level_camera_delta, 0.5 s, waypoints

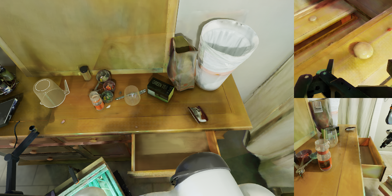R 203 967 52, -42 68 61, -82 -57 8, 87. Camera 820, -1 85 52, 100 1 0

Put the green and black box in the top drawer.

R506334626466562512499
